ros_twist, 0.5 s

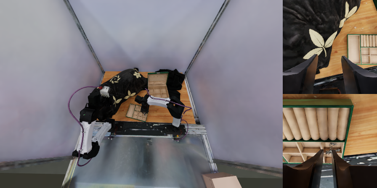R 143 -8 50, 8 1 -100, -24 -97 -3, 18. L 162 268 288, 80 -20 -56, -23 -97 1, 45. Camera -174 -5 949, 51 3 -86, 3 -100 -2

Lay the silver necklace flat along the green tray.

right_twist: {linear: {x: -0.002, y: 0.009, z: 0.008}, angular: {x: 0.03, y: 0.00, z: -0.01}}
right_gripper: {position: 0.015}
left_twist: {linear: {x: 0.000, y: 0.000, z: 0.000}, angular: {x: 0.00, y: 0.00, z: 0.00}}
left_gripper: {position: 0.045}
